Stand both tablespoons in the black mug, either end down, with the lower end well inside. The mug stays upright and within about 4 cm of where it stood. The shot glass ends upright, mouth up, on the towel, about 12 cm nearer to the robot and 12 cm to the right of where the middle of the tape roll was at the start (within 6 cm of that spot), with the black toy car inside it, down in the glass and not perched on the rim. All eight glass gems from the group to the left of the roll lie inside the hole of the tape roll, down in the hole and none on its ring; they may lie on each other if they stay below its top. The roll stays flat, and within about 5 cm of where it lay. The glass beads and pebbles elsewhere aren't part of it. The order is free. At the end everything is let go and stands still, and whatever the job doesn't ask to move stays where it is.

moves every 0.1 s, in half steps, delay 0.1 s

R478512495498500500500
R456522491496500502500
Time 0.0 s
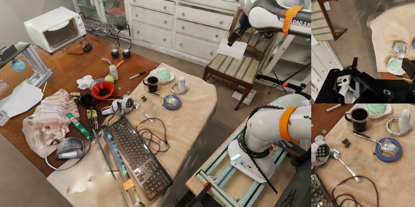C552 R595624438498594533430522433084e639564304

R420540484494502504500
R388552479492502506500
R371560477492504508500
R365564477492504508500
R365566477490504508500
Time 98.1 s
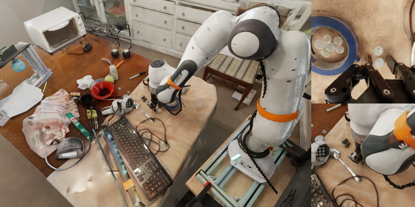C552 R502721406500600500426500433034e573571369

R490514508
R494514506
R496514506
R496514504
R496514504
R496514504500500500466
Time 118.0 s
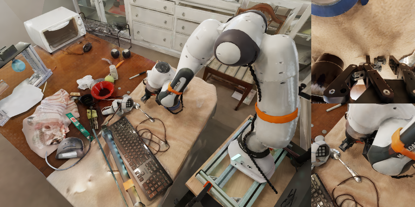C552 R485719422473594521440501420040e566577370

R492518502500500502460
R492520500500500500463
R492520494498500500472e490514508
R492518496498500500476
R496516496498500500476
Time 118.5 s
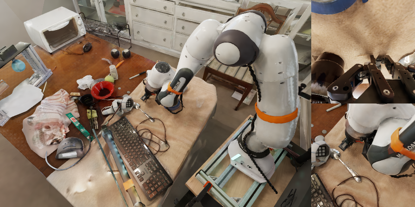C552 R484719422472594521440501420024e566577370

R498500496498500500476
R498484496
R498456496
R500430496
R514398496494494484490
R530376493491486470490
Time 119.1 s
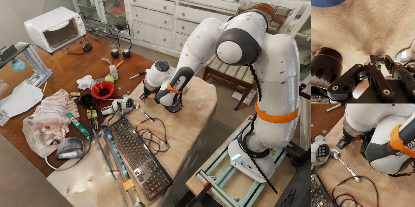C552 R482714422472594521440500420024e569574369

R558384491491480462490
R580400488489478462490
R588430482489478466490
R599458476487478466490
R605474473487478468490
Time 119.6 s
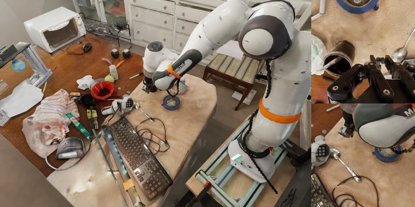C552 R493697423492599515450509414024e579566365

R603482470487480468490
R607480469487480468490
R611478467487480468490
R607476469487480470490
R609474473489478470490
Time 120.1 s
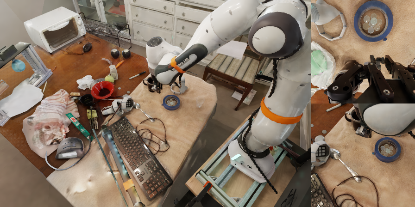C552 R509696420511599508461512409024e584563362

R613472475489478468490
R611474477489478468490
R613472479491478468490
R615472481491476468490
R611474481491478468490
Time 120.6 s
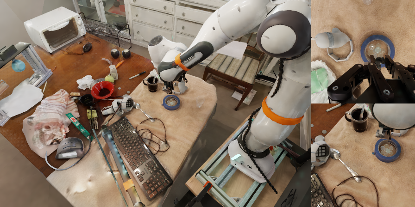C552 R525693417528596505473513405024e587561359

R613474481489478468490
R615474481489478468490
R608476483489478470490
R610478483489478470490
R613480481489478468490
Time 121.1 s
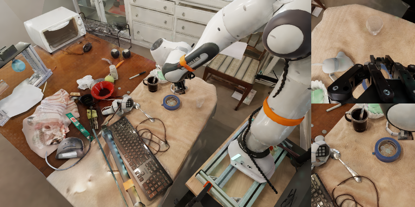C552 R544691415548588504487511401024e590559357

R609482481489478470490
R611490481489478468490
R611498481489476468490
R602502482489478470490
R580518486487476466490
